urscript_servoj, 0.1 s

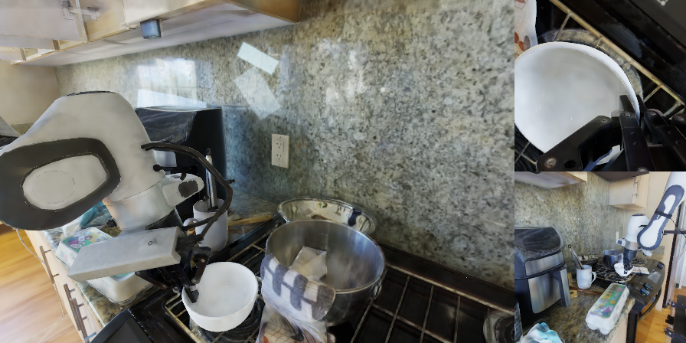R joints -18 8 -3 -146 -25 168 -34, 487 -164 81, 21 -17 -96, -57 78 -26, 7. Camera 304 -472 427, 72 61 -33, 65 -76 0
servoj([-0.3087, 0.1424, -0.0450, -2.5541, -0.4332, 2.9328, -0.5889])
rq_move(234)

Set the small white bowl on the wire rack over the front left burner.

servoj([-0.3108, 0.1638, -0.0499, -2.5547, -0.4352, 2.9787, -0.5766])
rq_move(255)
